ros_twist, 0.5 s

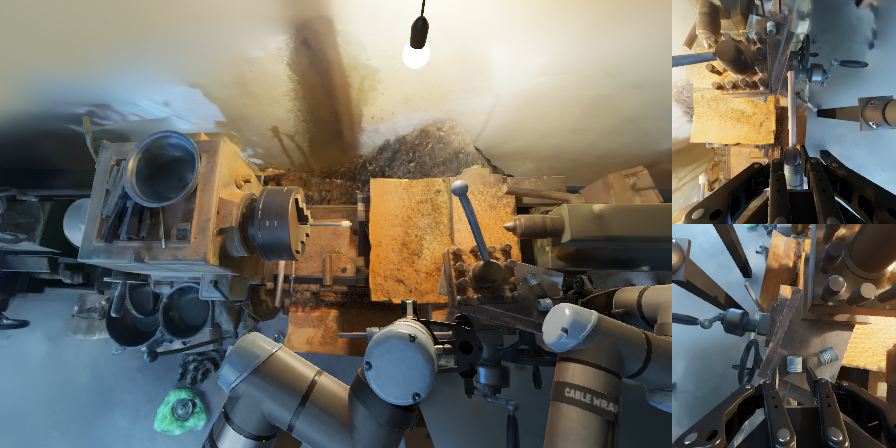R 458 -579 217, -1 20 -98, 100 7 0, 43. L 436 -226 373, -1 -14 -99, -100 7 0, 25. Camera 506 -167 1050, 24 11 -97, -7 -99 -13

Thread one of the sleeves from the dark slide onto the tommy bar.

right_twist: {linear: {x: 0.000, y: 0.000, z: 0.000}, angular: {x: 0.00, y: 0.00, z: 0.00}}
right_gripper: {position: 0.043}
left_twist: {linear: {x: 0.000, y: 0.001, z: -0.001}, angular: {x: 0.00, y: 0.00, z: 0.00}}
left_gripper: {position: 0.000}
